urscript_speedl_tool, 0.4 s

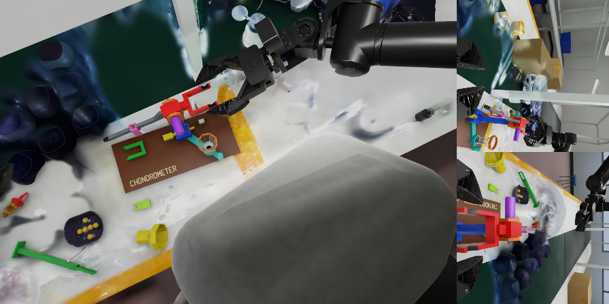R -59 648 258, -86 38 -33, -36 0 93, 70. L -448 590 96, 61 18 77, 78 0 -62, 22. Camera 873, 0 98 20, 100 0 0

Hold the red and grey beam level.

speedl(in_tool([0.002, -0.001, 0.022, 0.00, 0.00, 0.00]), a=5) # right
rq_move(64) # right
speedl(in_tool([0.000, 0.000, 0.000, 0.00, 0.00, 0.00]), a=5) # left
rq_move(190) # left
